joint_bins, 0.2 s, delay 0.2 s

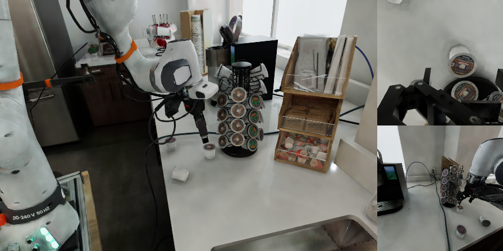R joints 10 11 0 -139 -16 159 44, 520 91 102, 16 -6 -99, 34 94 0, 84. Camera 181 -559 551, 35 80 -48, 90 -44 -8

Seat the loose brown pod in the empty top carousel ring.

128 137 127 133 125 133 131 242
